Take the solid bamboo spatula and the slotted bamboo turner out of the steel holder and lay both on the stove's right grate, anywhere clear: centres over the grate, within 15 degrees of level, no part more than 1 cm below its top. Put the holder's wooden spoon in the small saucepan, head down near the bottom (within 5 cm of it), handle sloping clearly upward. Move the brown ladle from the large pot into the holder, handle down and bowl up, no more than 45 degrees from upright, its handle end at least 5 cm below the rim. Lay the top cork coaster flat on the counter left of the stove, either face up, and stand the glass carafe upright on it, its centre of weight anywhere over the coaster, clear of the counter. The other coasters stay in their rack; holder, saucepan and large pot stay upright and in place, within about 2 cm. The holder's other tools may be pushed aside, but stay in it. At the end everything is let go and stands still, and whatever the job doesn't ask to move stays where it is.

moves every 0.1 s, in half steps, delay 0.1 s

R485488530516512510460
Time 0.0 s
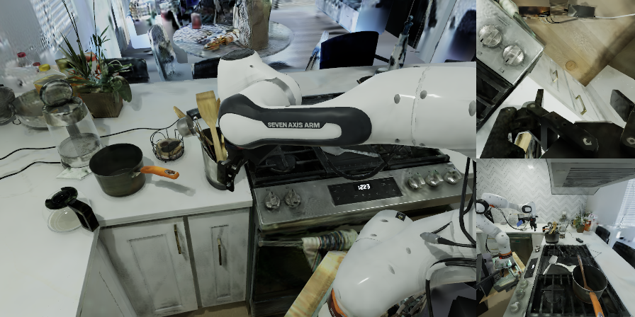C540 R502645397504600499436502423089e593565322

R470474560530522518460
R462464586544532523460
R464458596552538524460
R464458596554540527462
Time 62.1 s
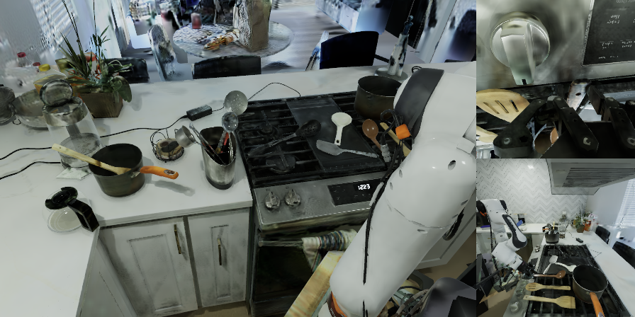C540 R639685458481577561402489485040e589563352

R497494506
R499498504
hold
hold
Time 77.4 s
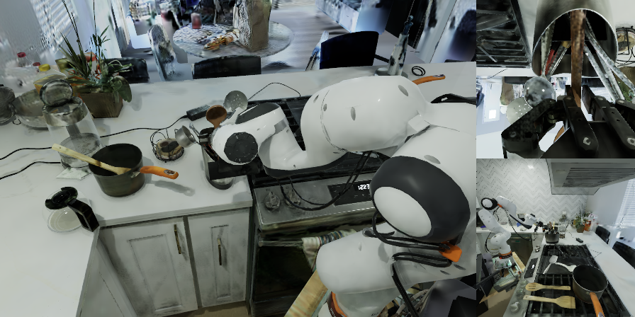C540 R483643449480552583403499477020e565562323

R500498497500500500520
R505488483500500500520
R509480467500500500513
R513462446500498497505
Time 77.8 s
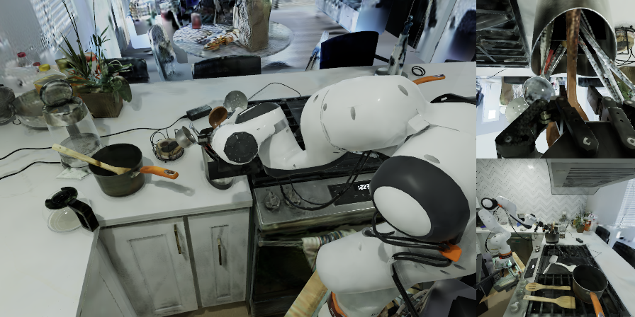C540 R482643449479552583403498477040e567562322

R518448426500498494500
R508428422498492487500
R501412426497486480500
R483400437492480470500
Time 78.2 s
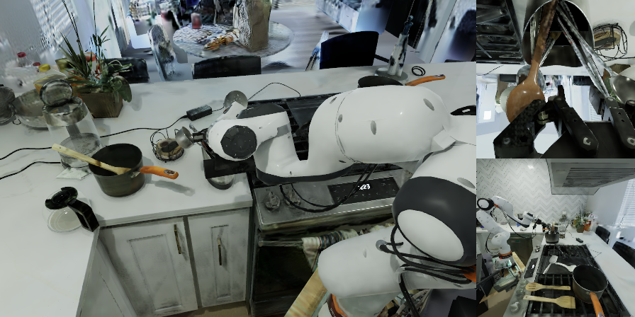C540 R479632440477553582404501472040e573564317

R468398447488474464500
R441416472482466458500
R419438492476462452500
R392478527470456447500
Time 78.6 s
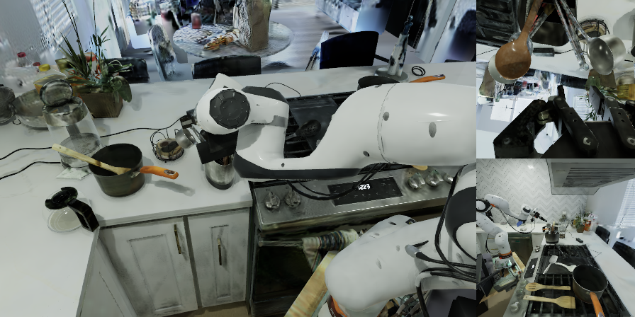C540 R472614434475559577410515459040e581563320

R367512553466452443500
R348536573463448440500
R335548586462446439500
R338556586462448439500
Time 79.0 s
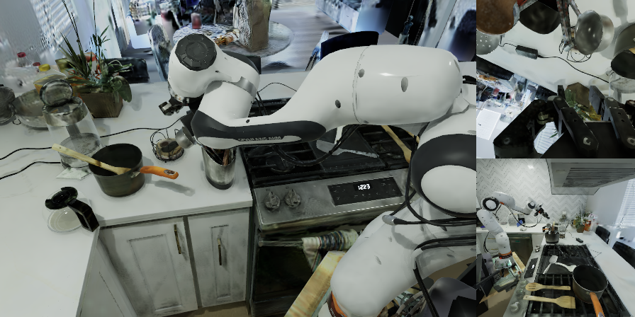C540 R455612443477574563428530438040e570562338

R343558580465450441500
R365574573467452441500
R384588569470454441500
R412616566472458443500
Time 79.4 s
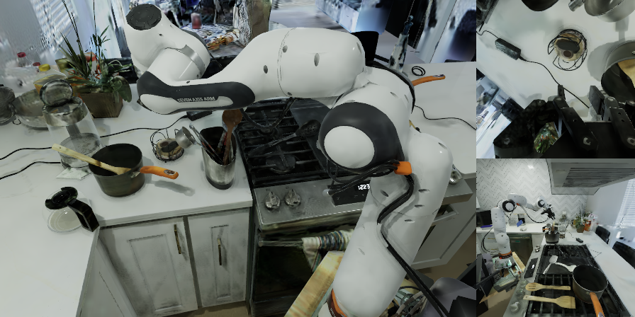C540 R438620456490587549453539421040e547568358

R432634565476462444500
R451648561477464445500
R462652560480466445500
R473644557485470449500
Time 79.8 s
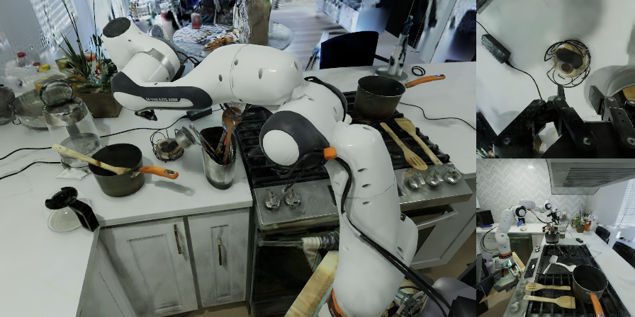C540 R432640468507592540476540412040e528584374

R479638554488472455500
R487620543492478468500
R495606534495482479500
R496564513497488486500
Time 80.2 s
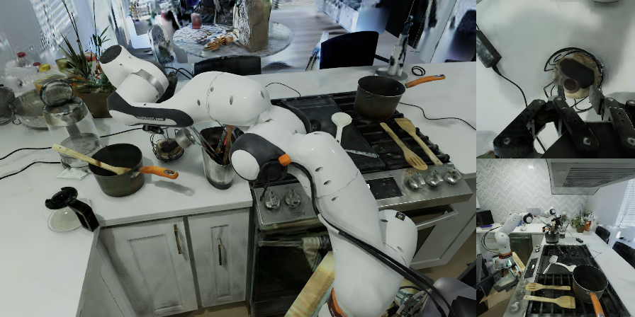C540 R432661479519591537490540409040e518601382

R494528497496488490500
R491504486496490493500
R491498480497490494500
R494502478496490493500
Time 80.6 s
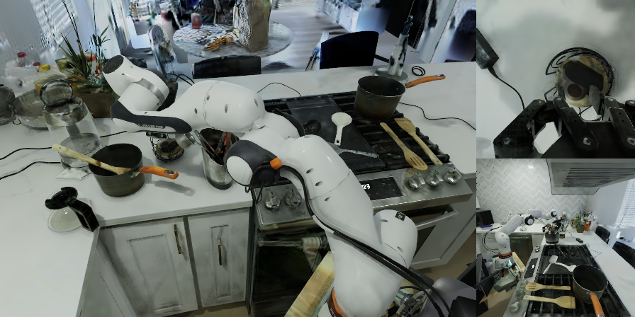C540 R432663481519590538491540409040e516605384

R495508476494490492500
R497508477496492493500
R497506483496496496500
R500506489
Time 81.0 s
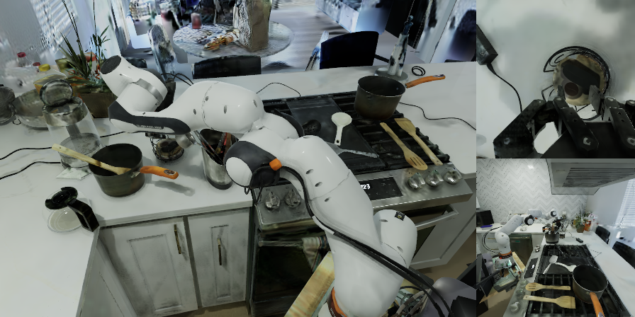C540 R432664479520590538496540408040e515605383

R503504494
R501504499
hold
hold
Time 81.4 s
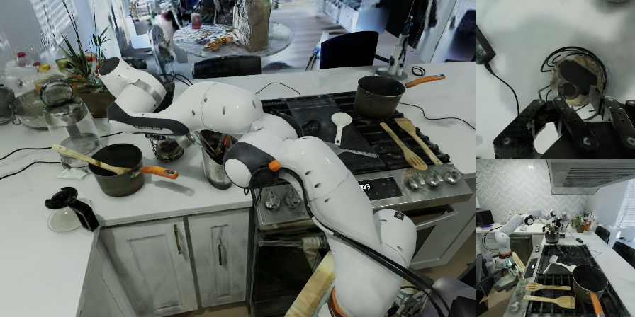C540 R432664478521590537496539408040e515605383

hold
hold
hold
hold
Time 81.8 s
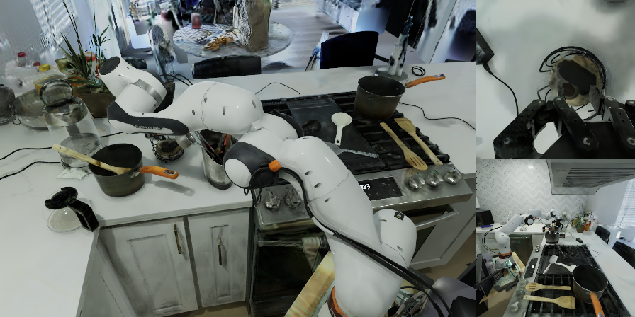C540 R432664478521591537496538408040e515605383

R501518499500500500531
R503536497500498500531
R503556494500498500529
R503568494501498501520
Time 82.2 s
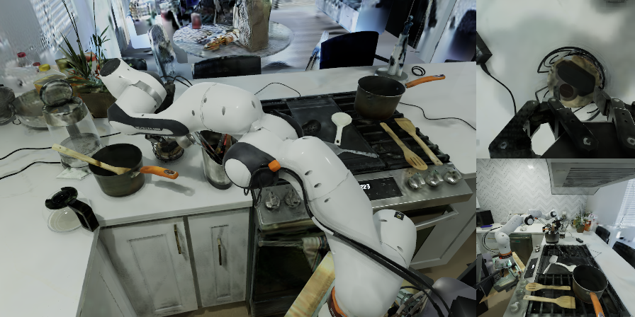C540 R432668478521591536497538407060e515605383

R503572497503500503511
R503572497
R504564498
R503554497
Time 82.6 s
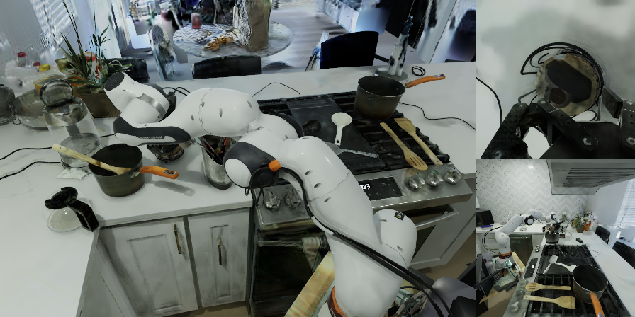C540 R432679477521591535498536407071e515605383

R503544500
R501536501
R500528500506502503500
R500522497506502503500
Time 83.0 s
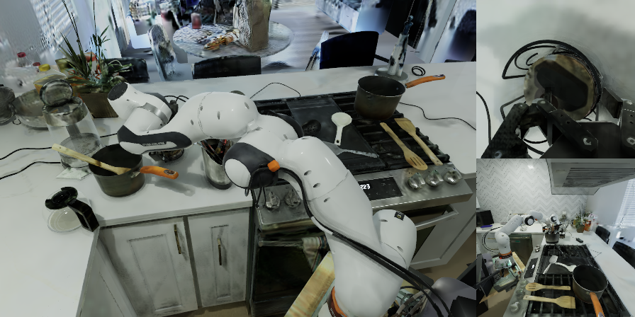C540 R432685476521591535498536407071e515606384

R500514497506502503500
R501514499
R503514497
R503514497
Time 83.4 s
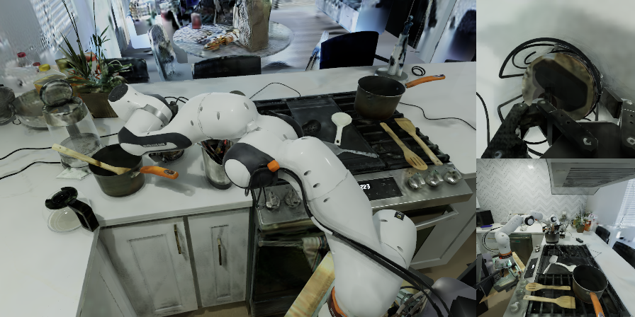C540 R432685477520591535498536407071e515606384

R503514497
R503514497
R506512497
R508512494
R508512494
